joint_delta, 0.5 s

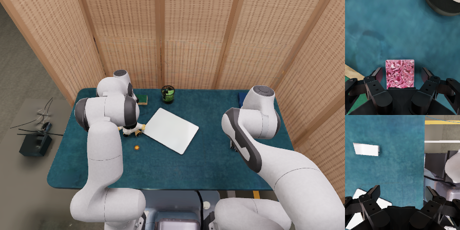R joints 1 -39 0 -155 0 112 45, 316 -247 293, -7 1 -100, -100 -1 7, 85. L joints 4 42 4 -100 -5 141 105, 648 347 17, -2 -1 -100, -66 75 1, 74. Camera -148 37 1136, 57 2 -82, 7 -100 3

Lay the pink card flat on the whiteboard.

L499505500499500517492499
